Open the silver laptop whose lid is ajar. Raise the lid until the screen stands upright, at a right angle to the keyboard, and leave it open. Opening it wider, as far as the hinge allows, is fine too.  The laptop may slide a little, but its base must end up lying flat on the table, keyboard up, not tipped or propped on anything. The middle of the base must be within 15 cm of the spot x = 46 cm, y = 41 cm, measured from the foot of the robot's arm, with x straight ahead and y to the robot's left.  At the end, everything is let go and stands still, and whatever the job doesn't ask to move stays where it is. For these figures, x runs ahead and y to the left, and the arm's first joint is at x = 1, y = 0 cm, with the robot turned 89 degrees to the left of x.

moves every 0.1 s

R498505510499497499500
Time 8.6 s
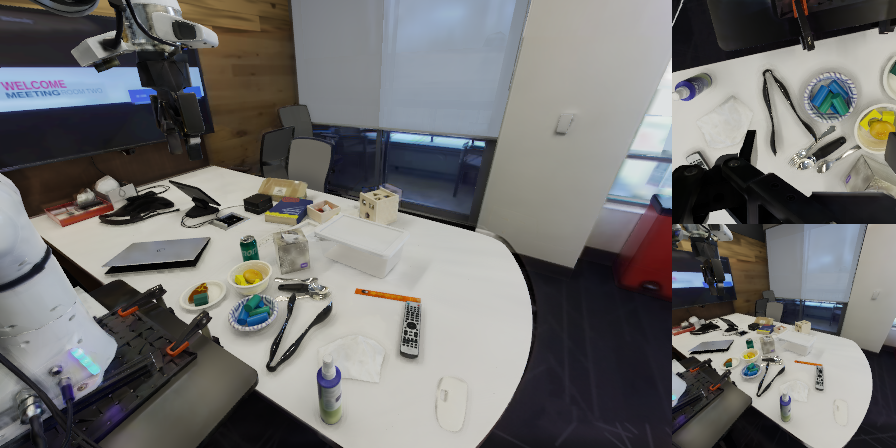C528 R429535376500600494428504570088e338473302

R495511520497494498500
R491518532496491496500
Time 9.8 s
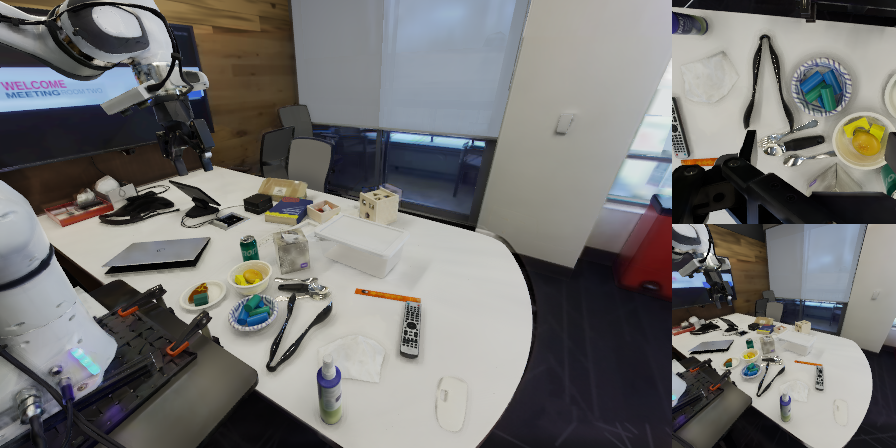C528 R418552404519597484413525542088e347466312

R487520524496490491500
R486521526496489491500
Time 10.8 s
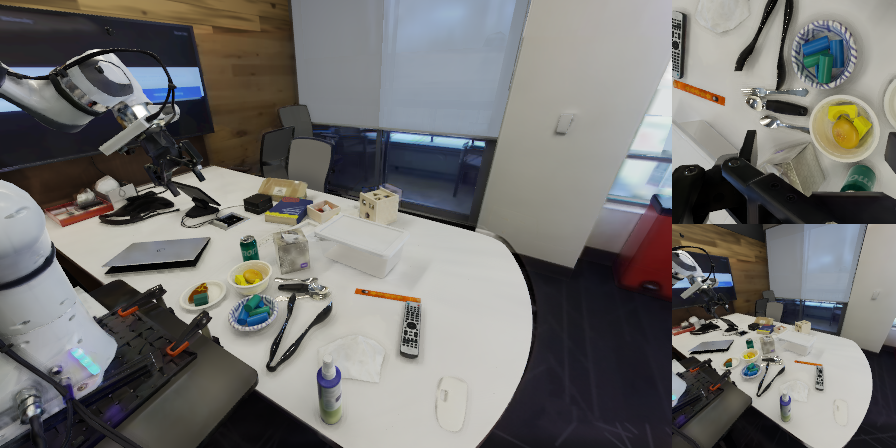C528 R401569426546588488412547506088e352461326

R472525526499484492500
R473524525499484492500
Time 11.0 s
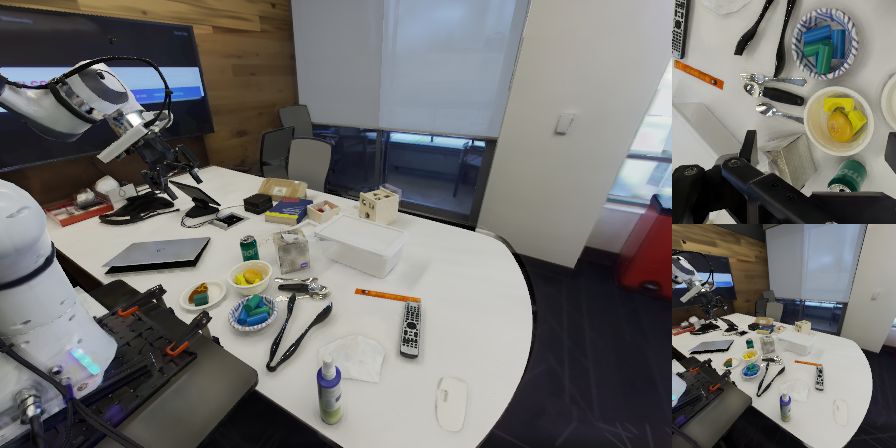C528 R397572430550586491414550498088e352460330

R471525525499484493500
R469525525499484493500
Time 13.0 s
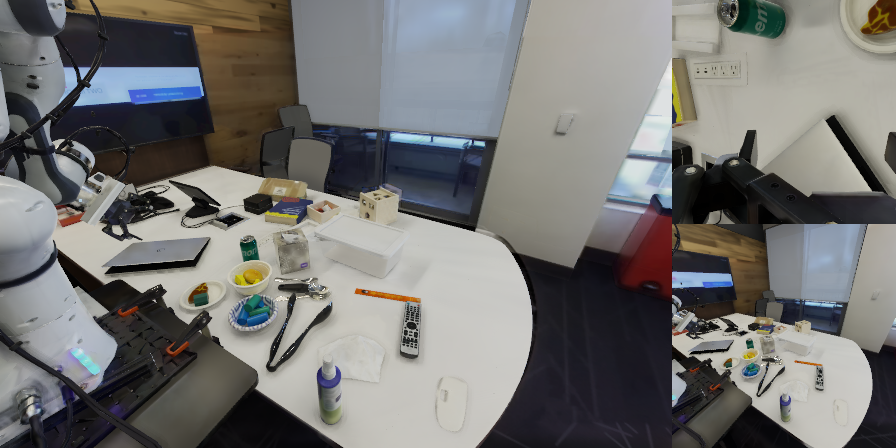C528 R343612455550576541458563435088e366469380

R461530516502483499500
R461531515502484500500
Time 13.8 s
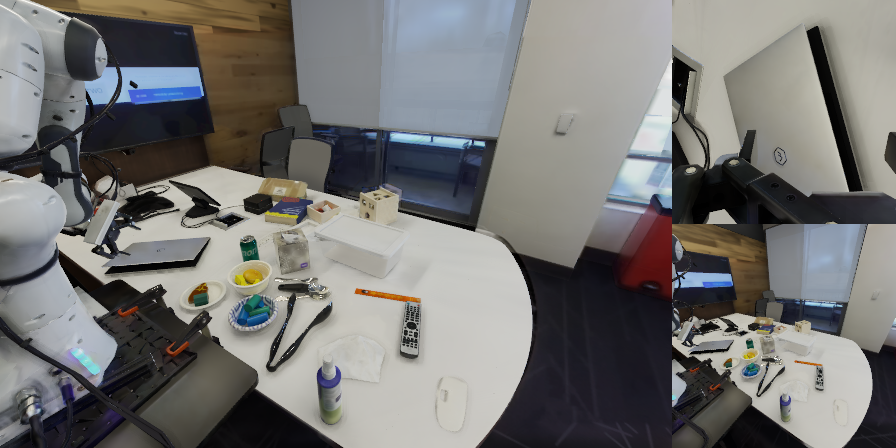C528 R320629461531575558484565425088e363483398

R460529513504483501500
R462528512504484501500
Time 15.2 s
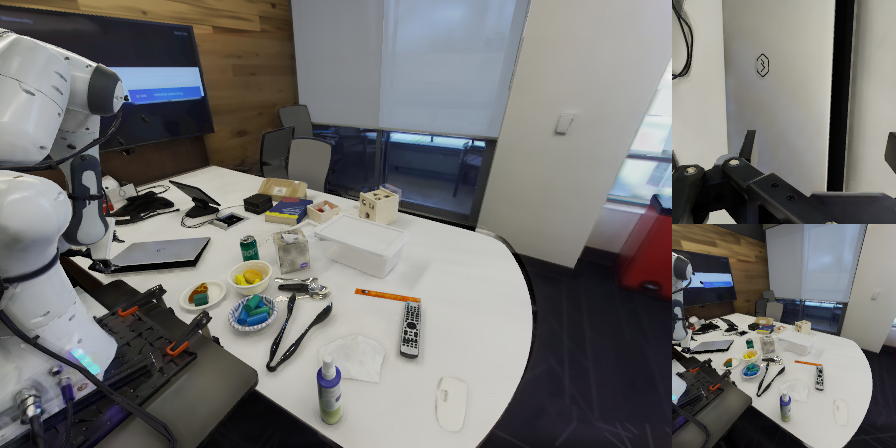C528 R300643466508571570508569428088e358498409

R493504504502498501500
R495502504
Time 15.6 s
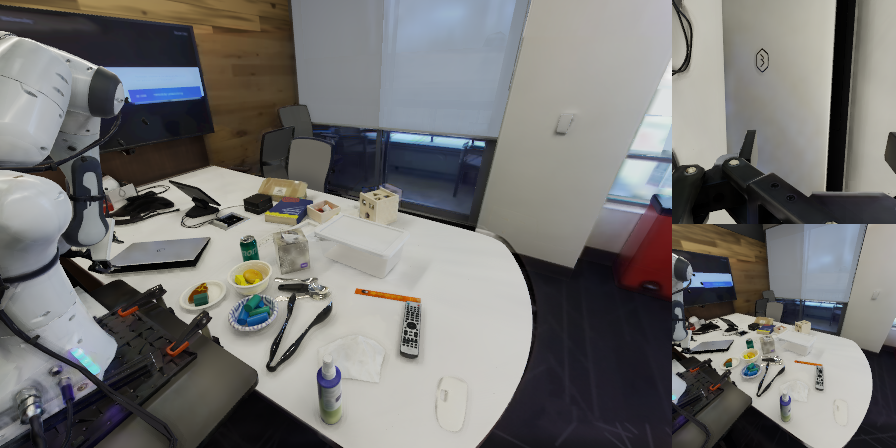C528 R299644466507571570508570429088e358499410

R497500503
R497500502
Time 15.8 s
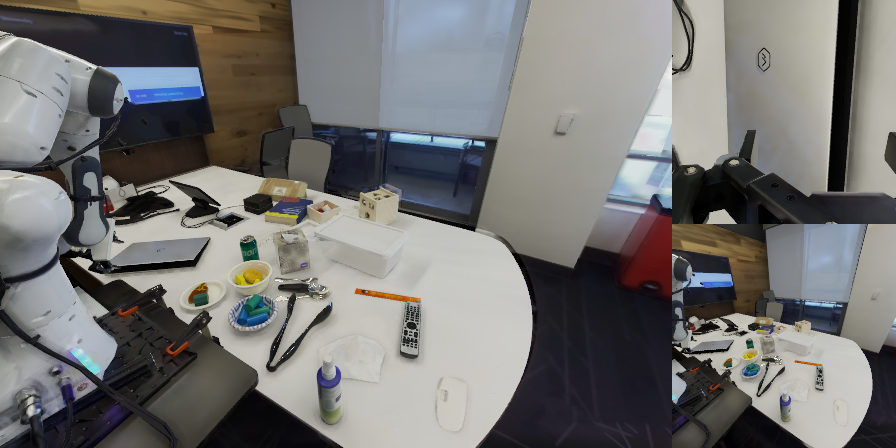C528 R299644467507571571508570429088e357499410

R498500501
hold
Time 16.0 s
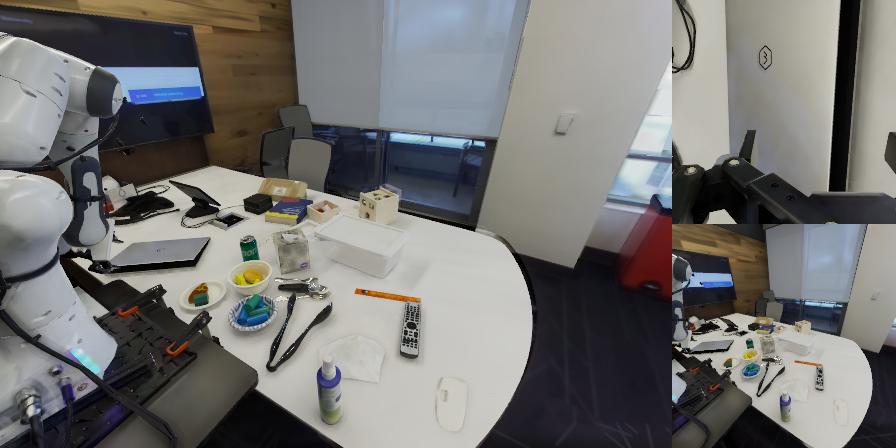C528 R299644467507570571508571430088e357499409

hold
hold
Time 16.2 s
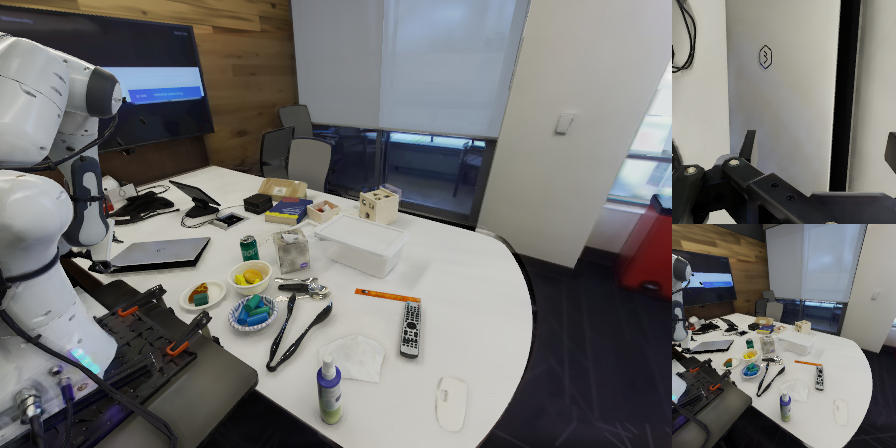C528 R299644467507570571508571430088e357499409

hold
R500508507
R499517515
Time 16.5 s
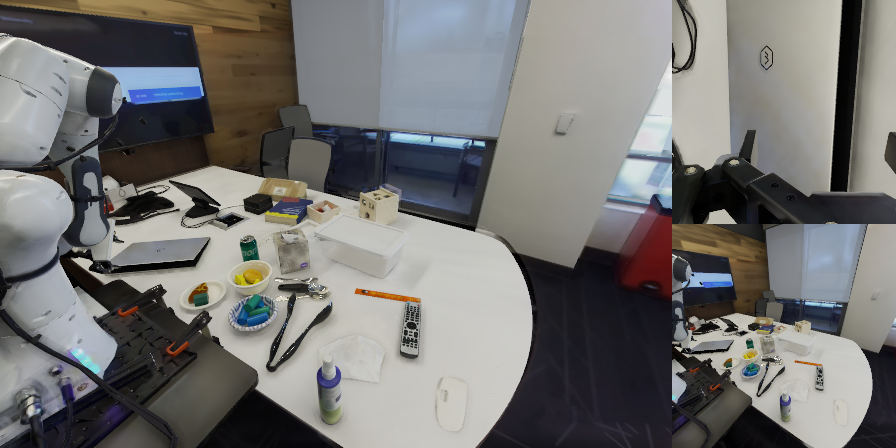C528 R299644468507570571508571430088e357500410

R498527524
R496536529
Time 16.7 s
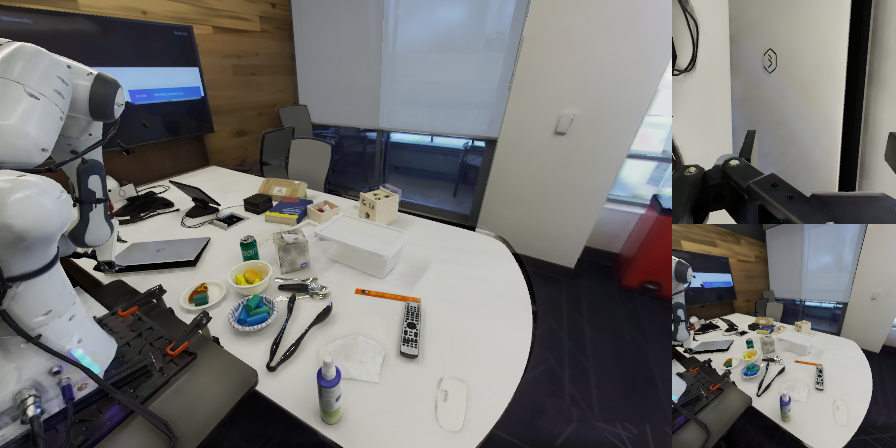C528 R299647472507569572508572431088e356503411

R495531521
R494529520
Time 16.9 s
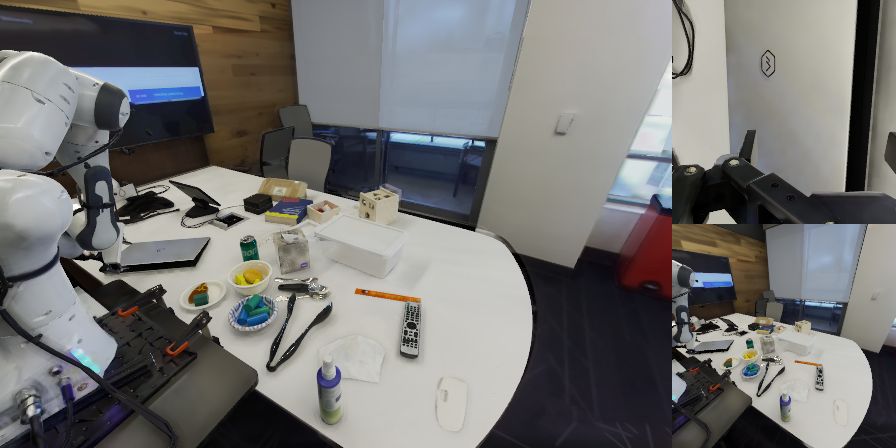C528 R299651475507569572507572431088e356508413

R493526521498500500500
R493520523
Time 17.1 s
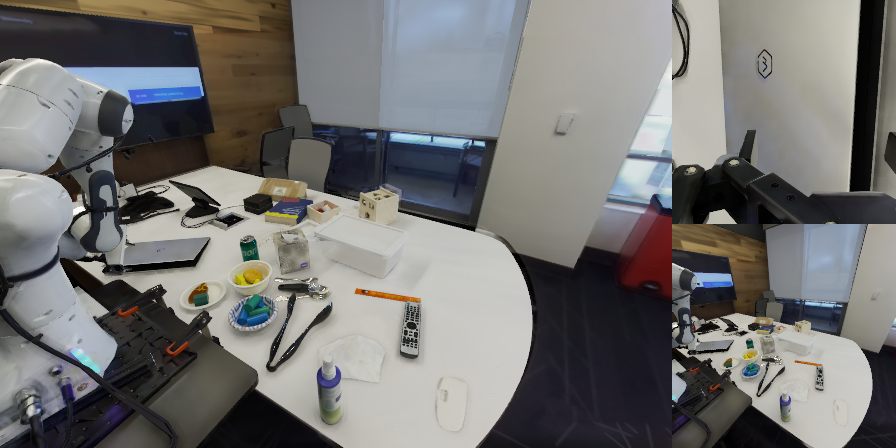C528 R299654478507569572506572431088e356511415

R493517524
R493512522
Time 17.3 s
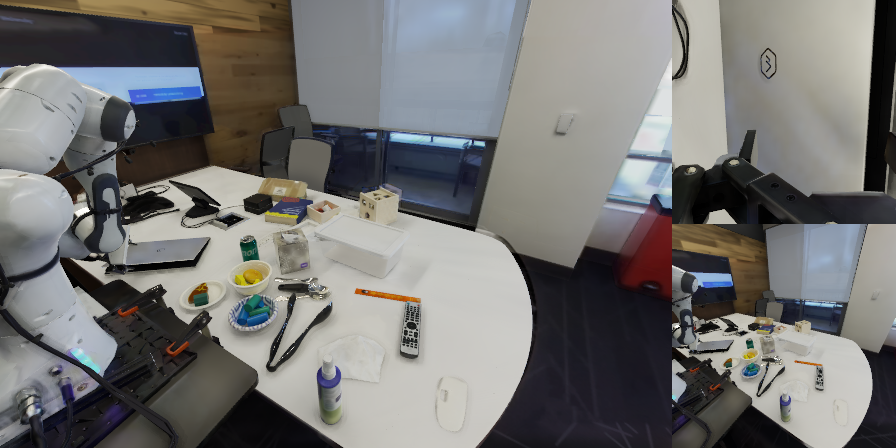C528 R298656482508569572505572431088e355514416

R494508521
R495500517498498499500
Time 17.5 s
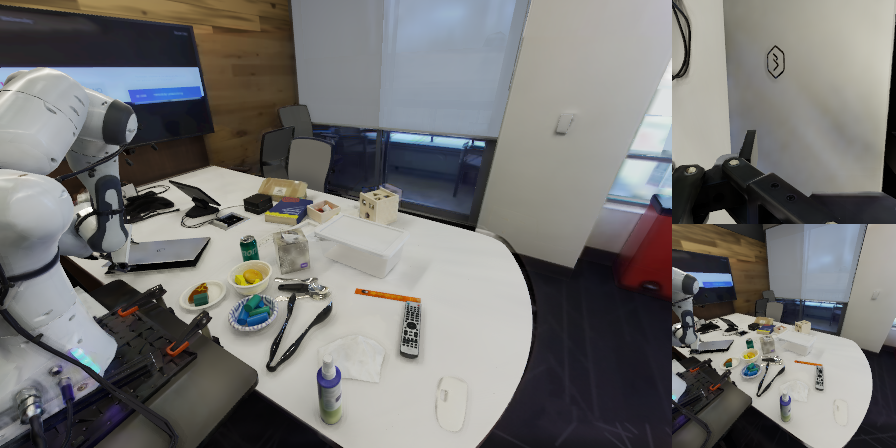C528 R297656485507569572505572431088e355515416

R497493513498498499500
R498482510
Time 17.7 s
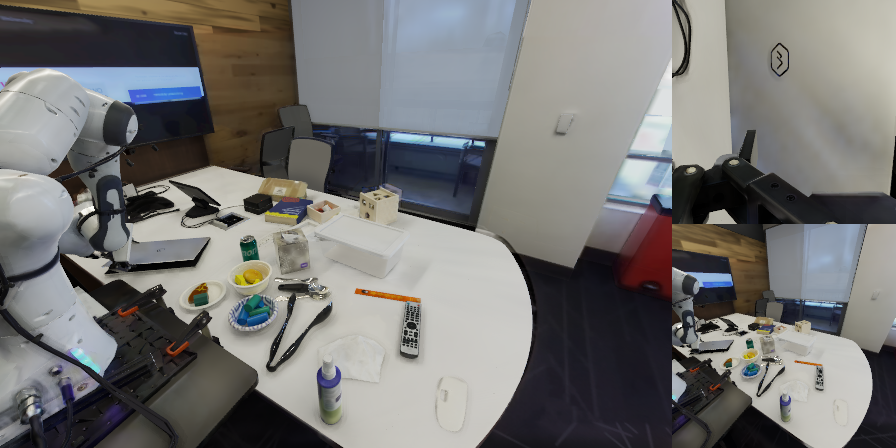C528 R297657486507569572506572431088e355516416

R498471512
R498455517
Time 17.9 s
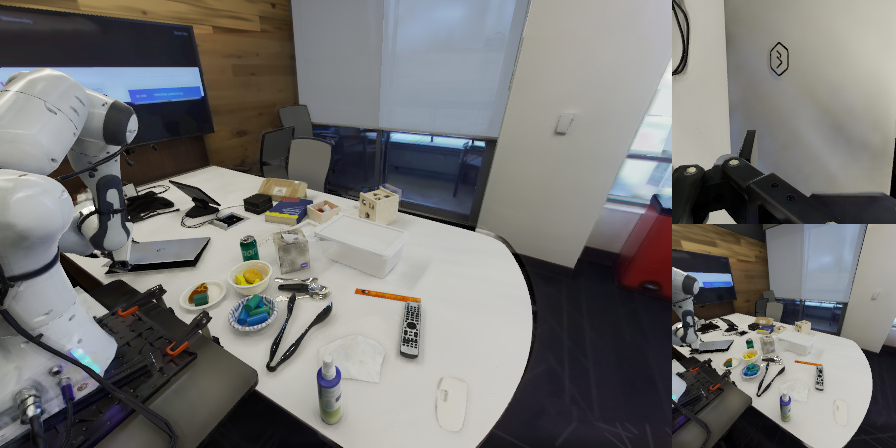C528 R297656486507570571507571430088e356515416

R497441522
R496426532
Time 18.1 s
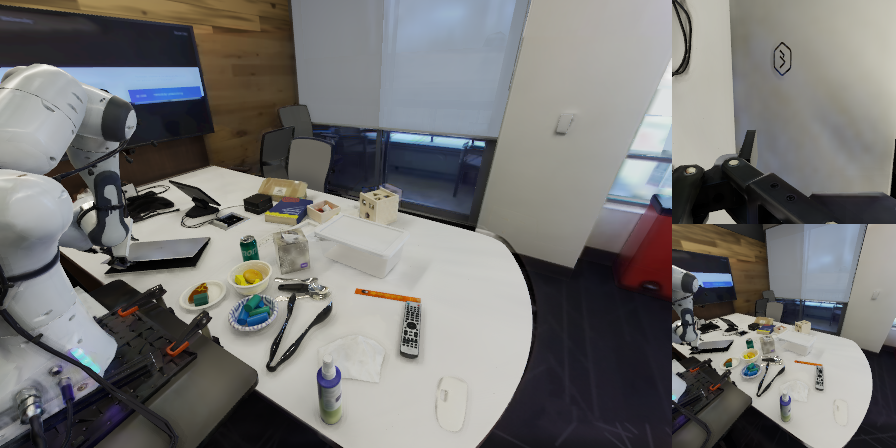C528 R297652487507572569506569428089e356512415

R497434530
R498428535503500499500
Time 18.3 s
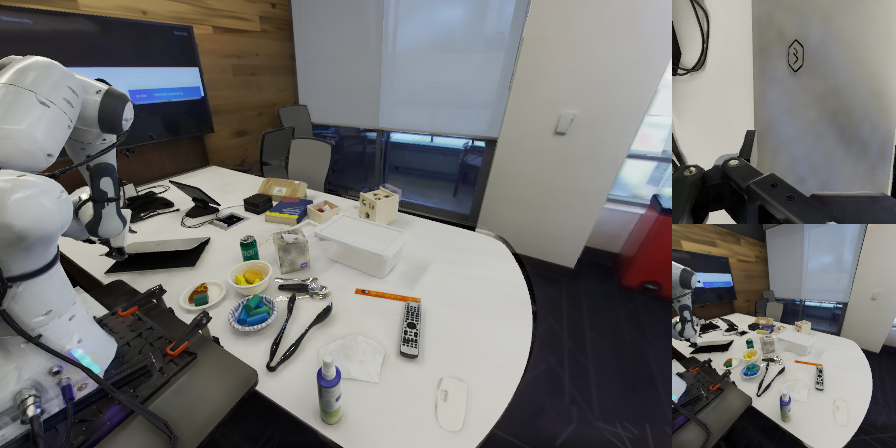C528 R295645490506572569506569428089e357508414

R499427544503500499500
R500440538503500499500
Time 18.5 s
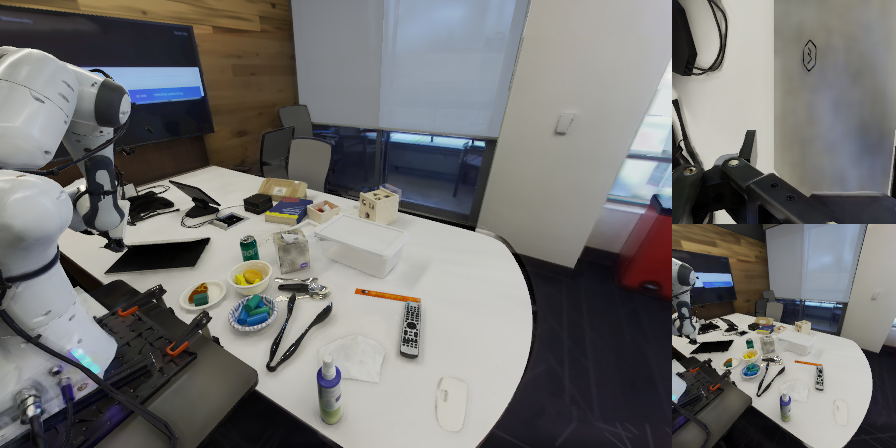C528 R295638494506572570506569428089e357504412

R500438547
R499441555
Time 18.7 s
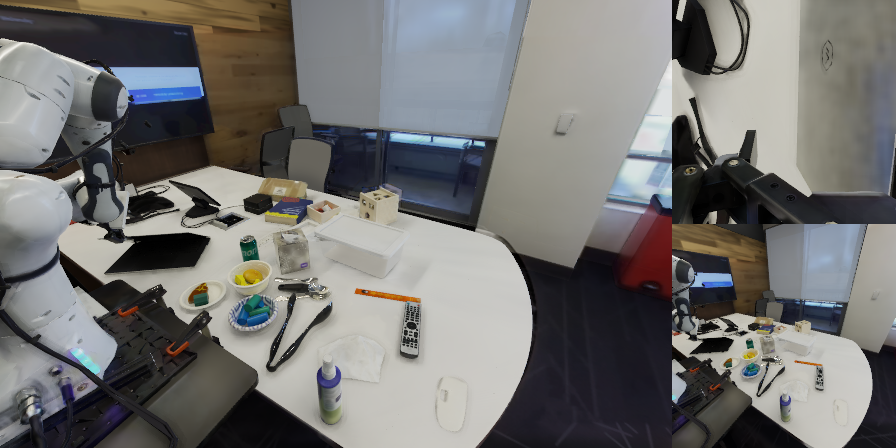C528 R294631499506571570506570429089e358502411

R498440564
R500453553
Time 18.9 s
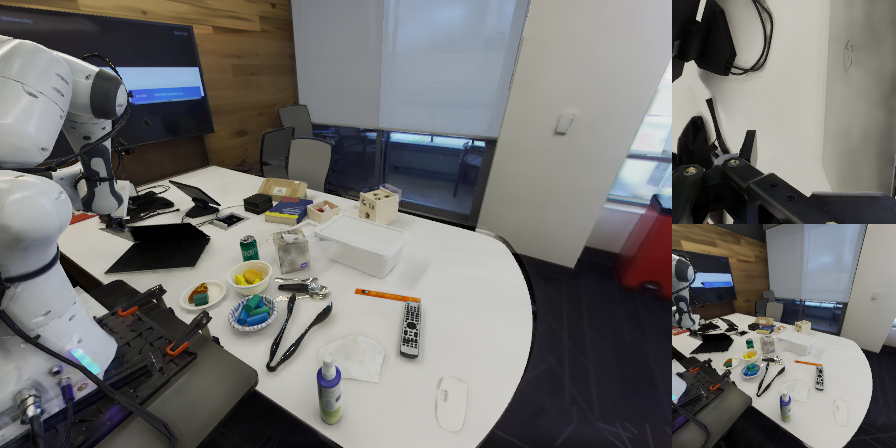C528 R294624506507570571506571430088e358501410

R500462550
R500471547
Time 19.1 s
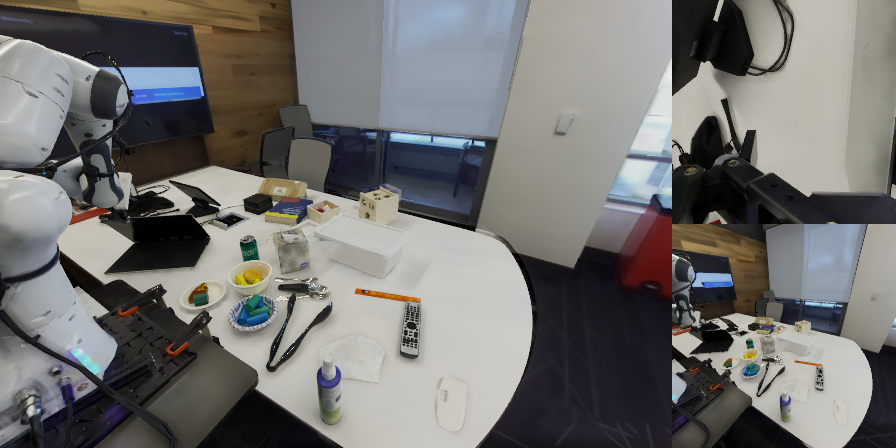C528 R293619512507570571507571430088e358501411

R500473551
R501479542
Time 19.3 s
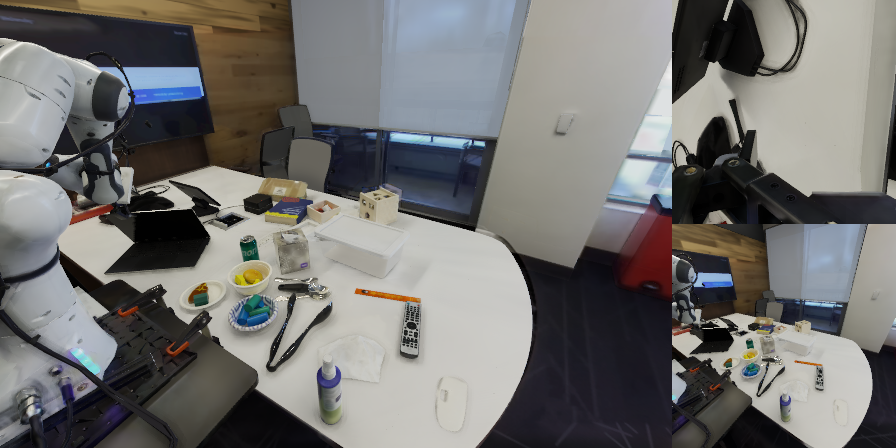C528 R293616517507570571507571430088e358502411

R500482545
R499485549
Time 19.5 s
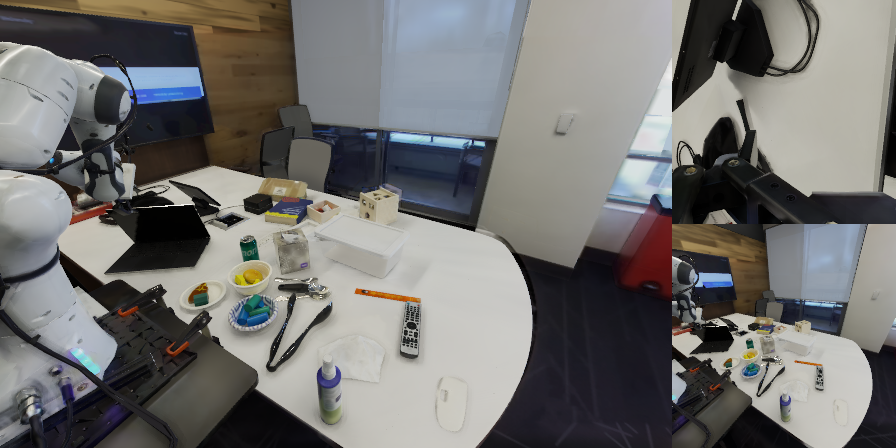C528 R292614522507570571507571430088e358504412

R499486552
R499490555
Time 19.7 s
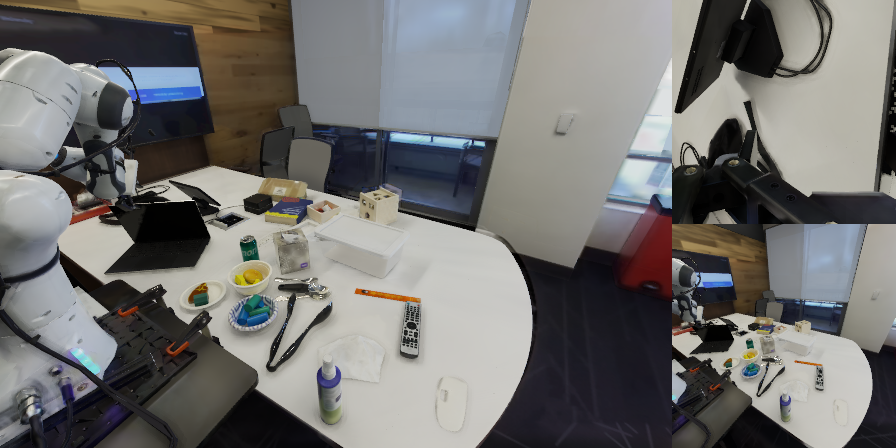C528 R292612528507570571507571430088e358507414

R499494553
R499497548
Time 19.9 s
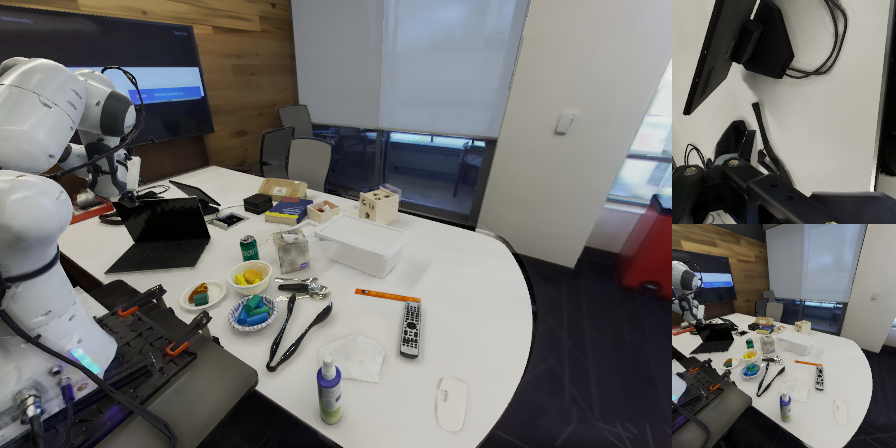C528 R291611534507569572507571430088e357511415

R499500543
R500501533
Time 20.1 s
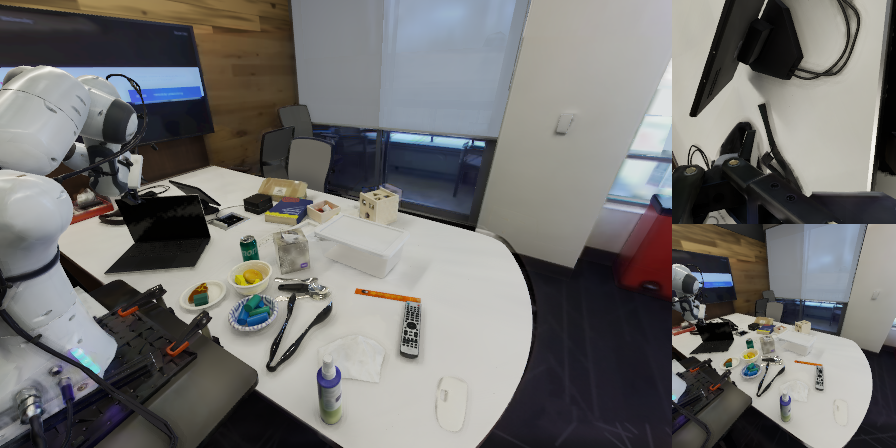C528 R291611539507569572507572431088e356515416

R501502528
R501503524
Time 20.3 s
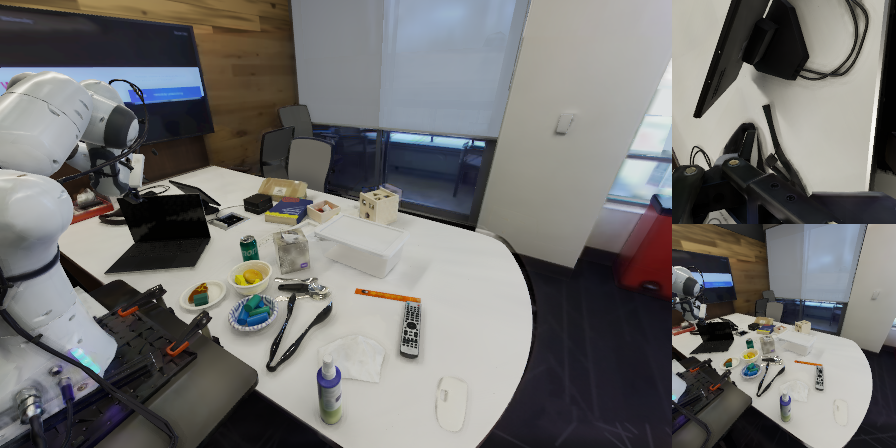C528 R290611541507569572508572431088e355517417

R502504522
R502504521
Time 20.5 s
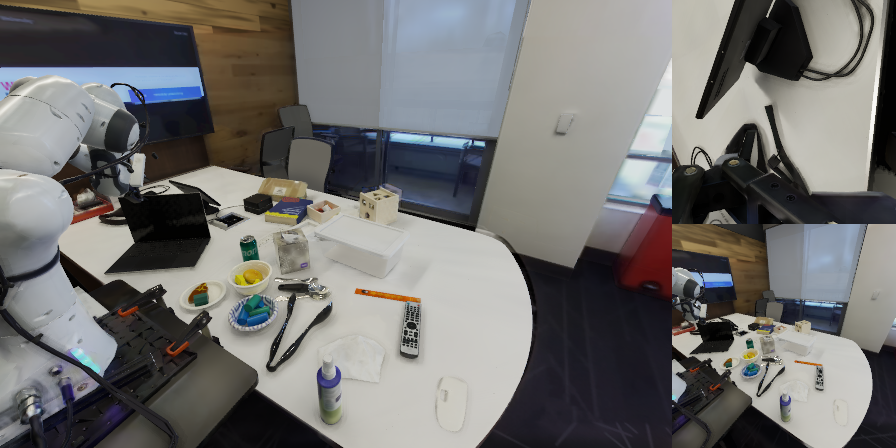C528 R290611543507569572508572431088e355519417

R502504519
R502505518
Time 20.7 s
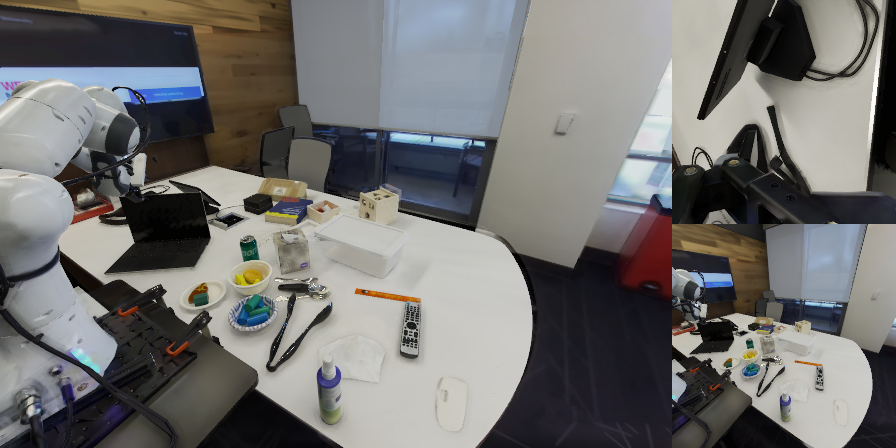C528 R290611545507569572508572431088e354521418

R502505518
R502505515
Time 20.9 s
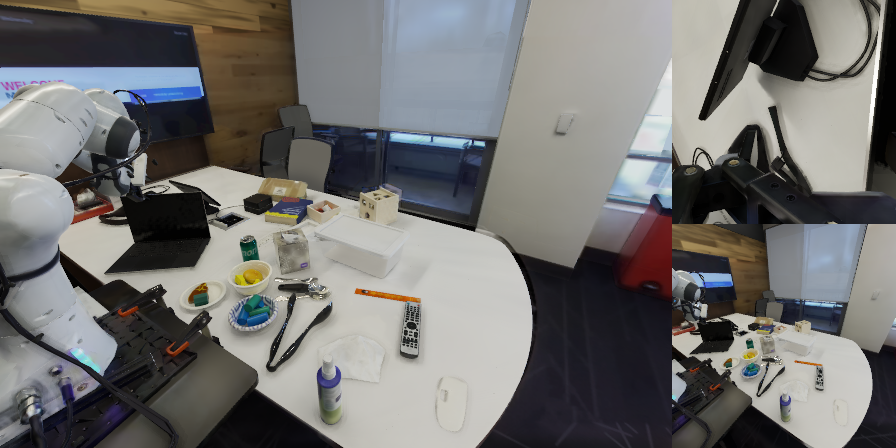C528 R290611547507569572508572431088e354523418

R503504512
R503504509
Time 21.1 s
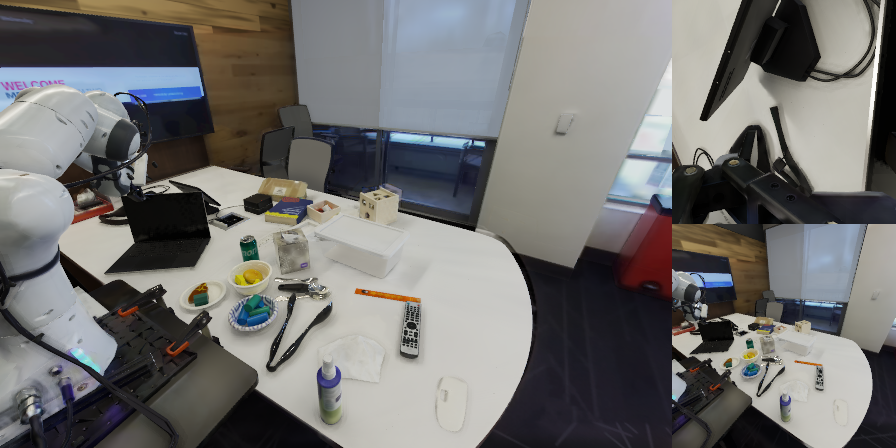C528 R290611548507568573508572431088e353524418

R503504507
R504503506
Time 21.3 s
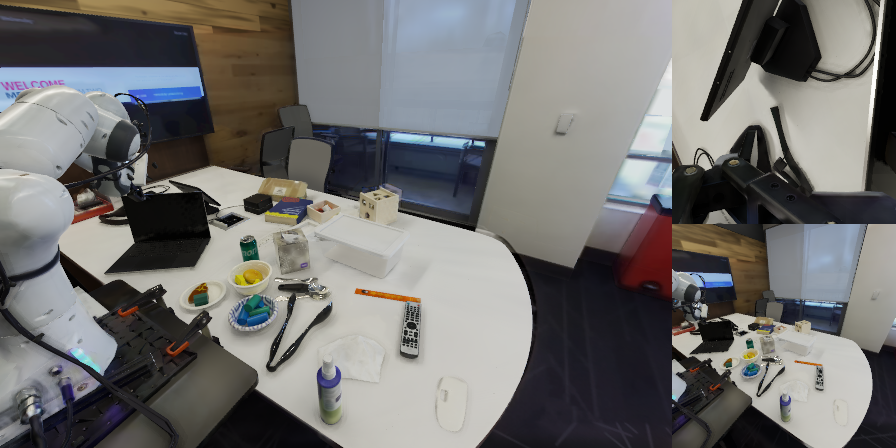C528 R290611548507569572508572431088e353525418

R504503506
R504503505
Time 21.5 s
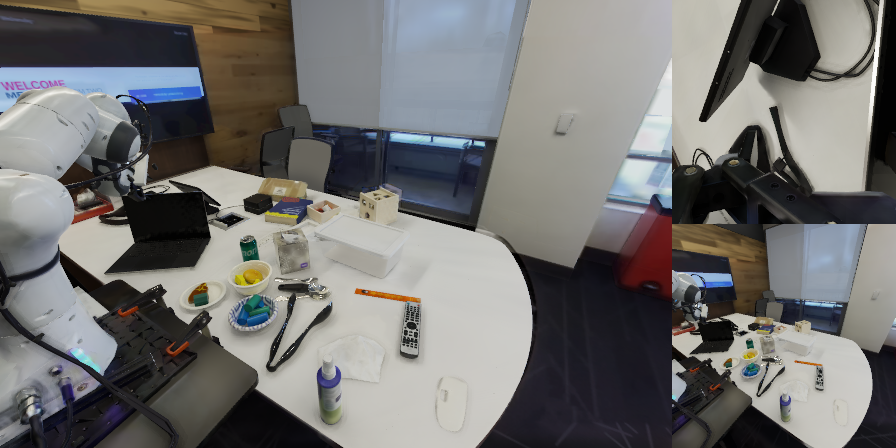C528 R290612549507569572507571430088e353526418

R504503504
R504502502
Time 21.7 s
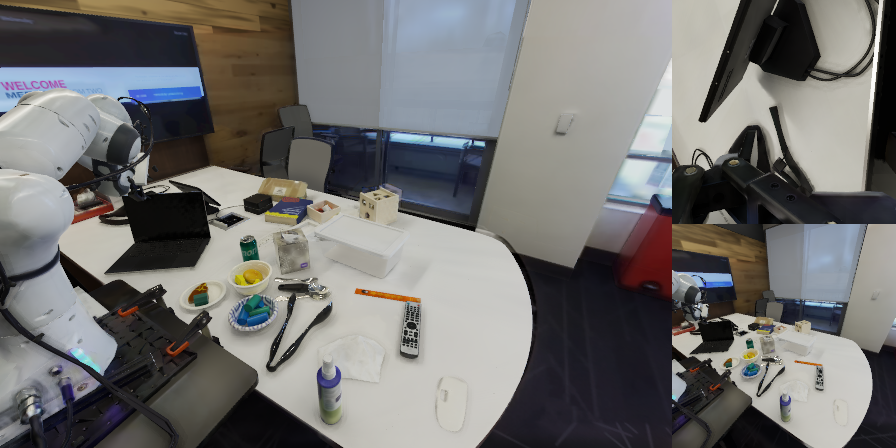C528 R290612549507570572507571430088e353526419

R504502501
R504502500
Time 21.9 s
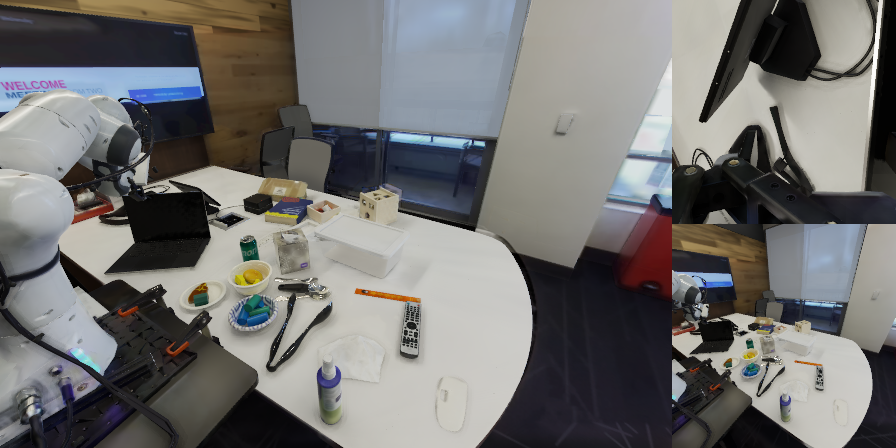C528 R290612550506570572507571430088e353527419

R504502499
R504501499
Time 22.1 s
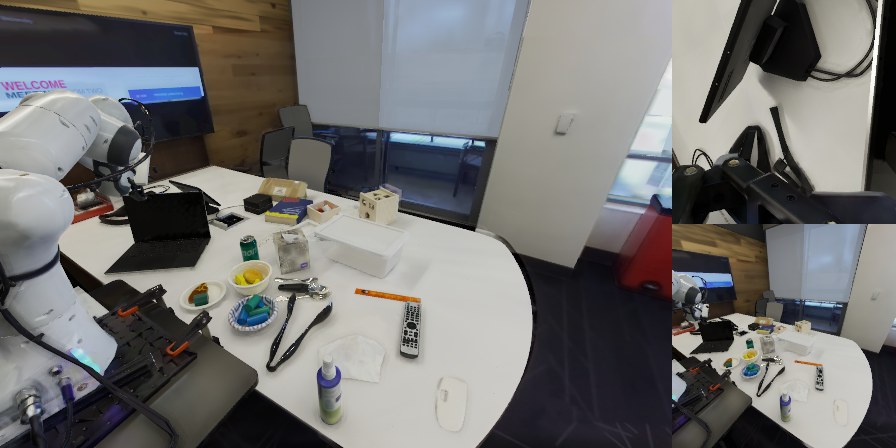C528 R290612550507570571507571430088e353527419

R503501499
R500501498
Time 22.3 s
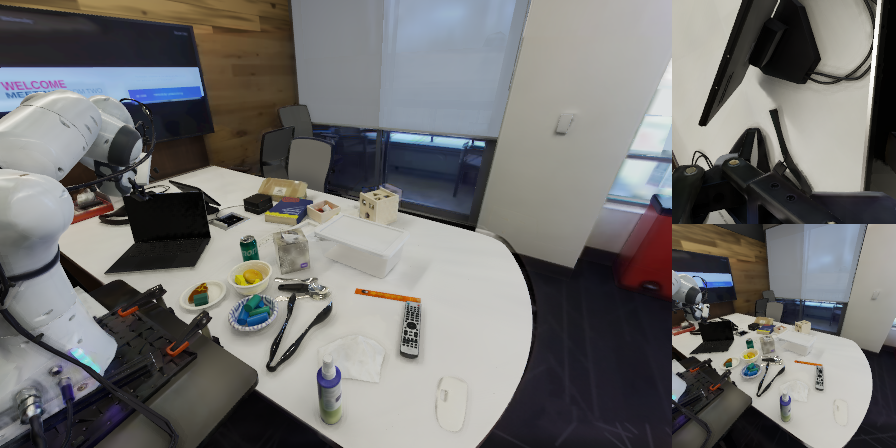C528 R291612550507570571507571430088e353527419

R498500497
R498500497
R498500497
R498500497
R497490486
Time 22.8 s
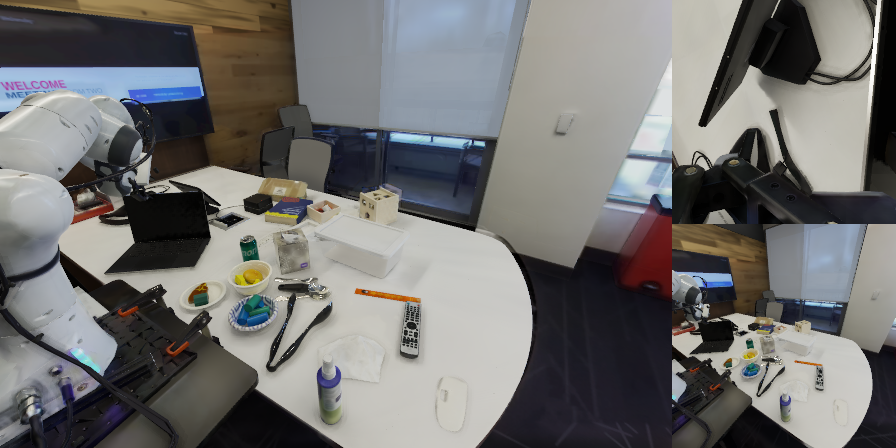C528 R291612550507570571507571430088e353527419

R496479476
R496465463
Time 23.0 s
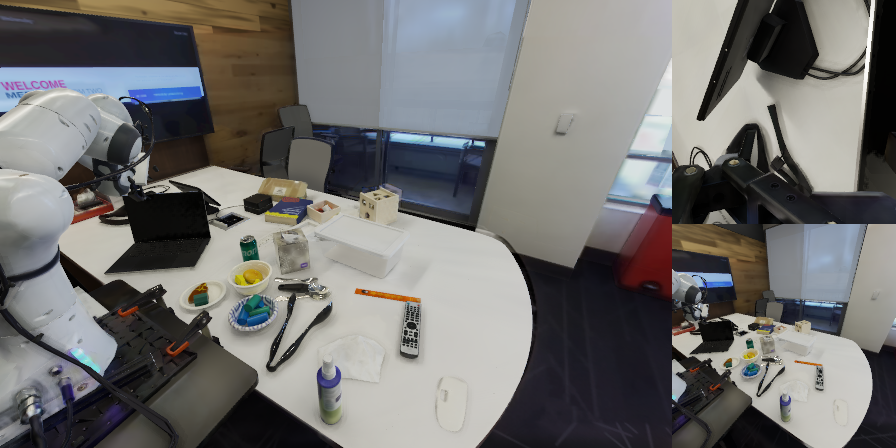C528 R289611548506570571507571430088e354524418

R500453453
R506461460
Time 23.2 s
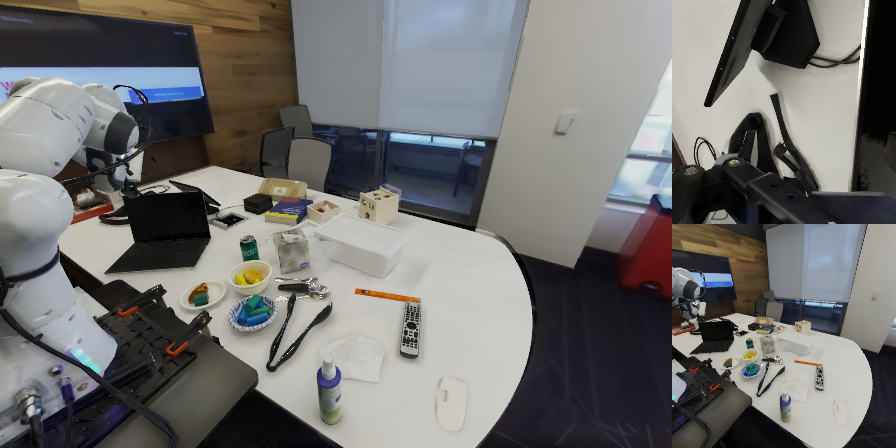C528 R286605544504570571507571430088e355518417

R512473469500502498500
R515487478500503498500
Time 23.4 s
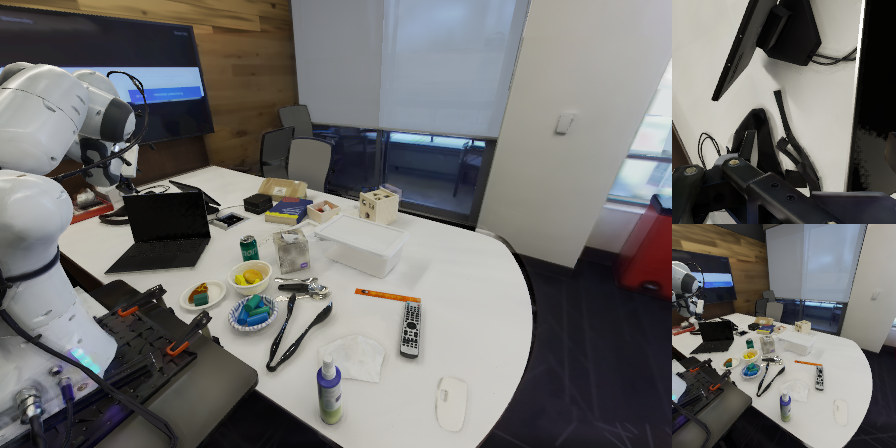C528 R286601540504570571508571430088e356512415

R513496485499503498500
R511498489500503498500
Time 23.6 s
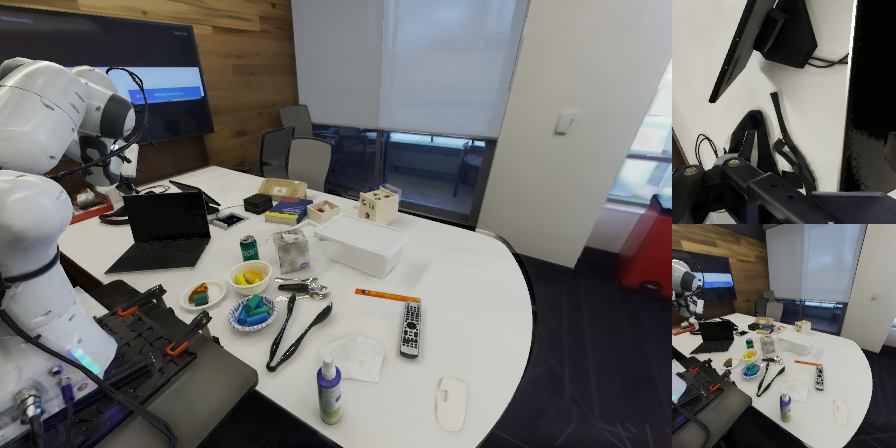C528 R288601539505570571508570430088e357511415

R508497492500503499500
R506494494
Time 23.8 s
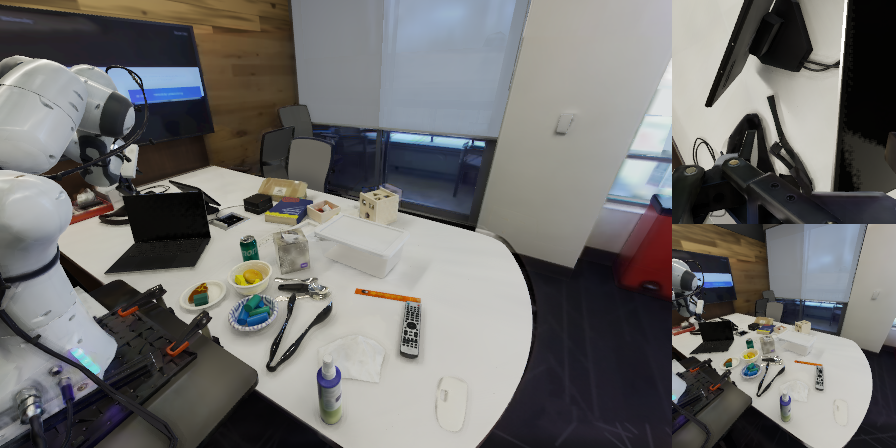C528 R289601538506571570508570429088e357510414

R504494496
R503496498
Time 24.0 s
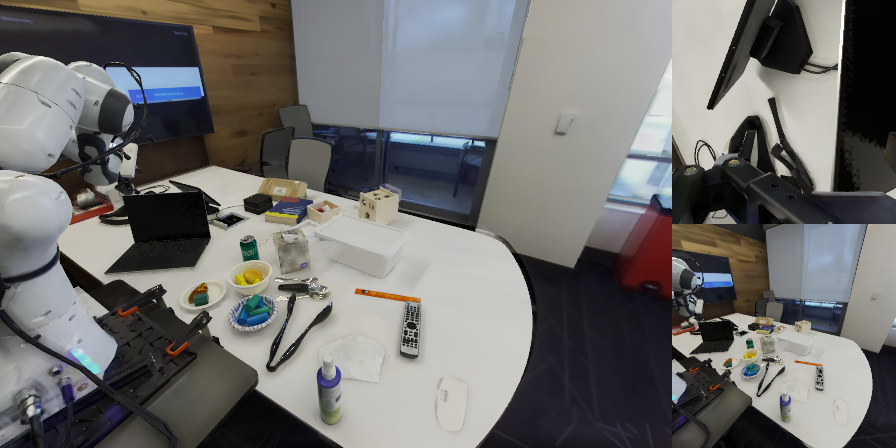C528 R289600537507570571507570429088e357508414

R501498500
hold
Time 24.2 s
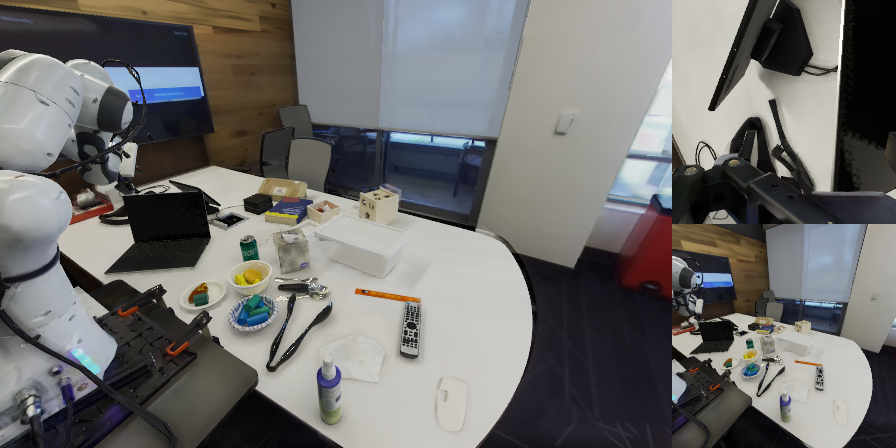C528 R290599537507570571507570429088e357507414

R499501502
R499502502
R498501502
R498501501
R497501501
R497501501
R497501501
R497501501
R497501501
R498501502
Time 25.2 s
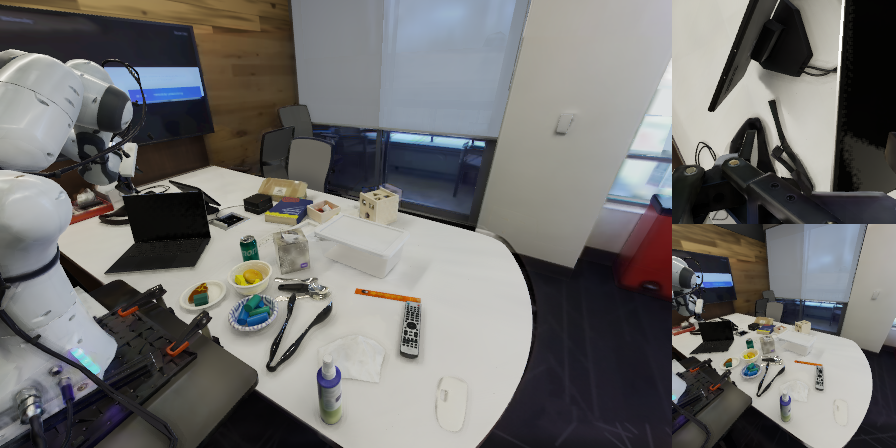C528 R290600536507570571507570429088e357507413

R498501502
R499501502
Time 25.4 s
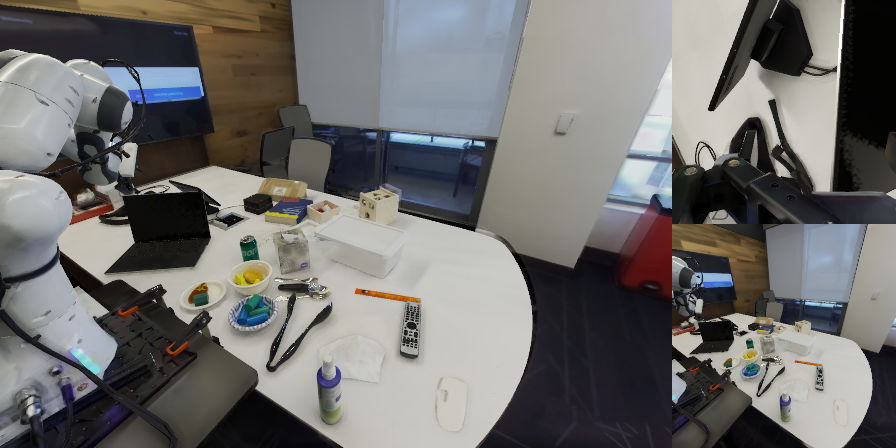C528 R290600536507570571507570429088e357507413

R499501502
R499501502
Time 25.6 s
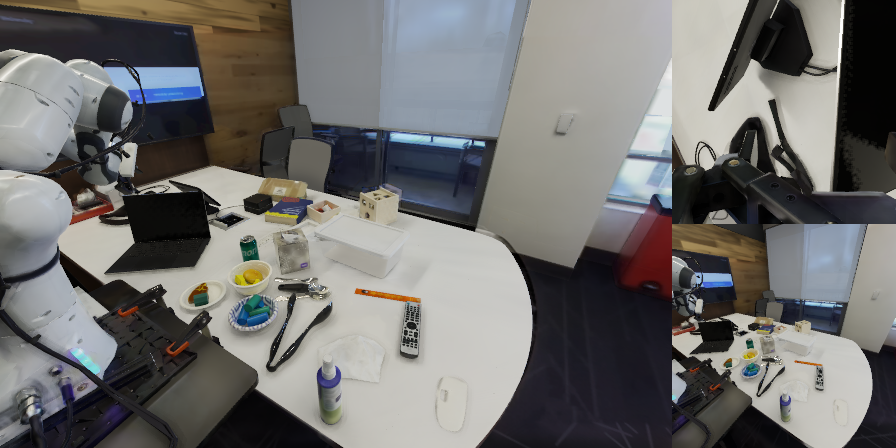C528 R290600536507570571507570429088e357507413

R499501502
R499501502
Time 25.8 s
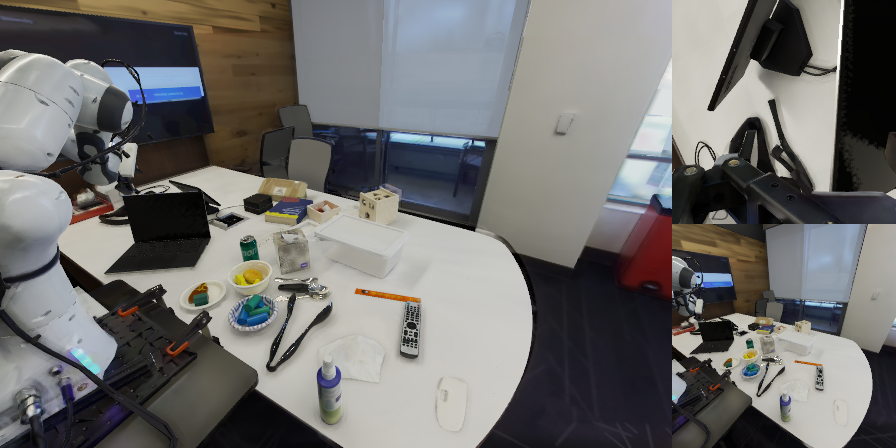C528 R290600536507570571507570429088e357507414

R499500502
R499500502
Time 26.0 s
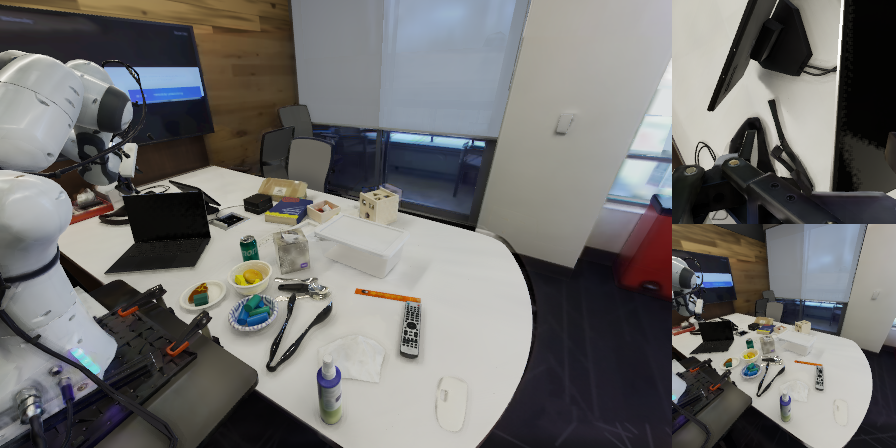C528 R290600537507570571507570429088e357507414

done
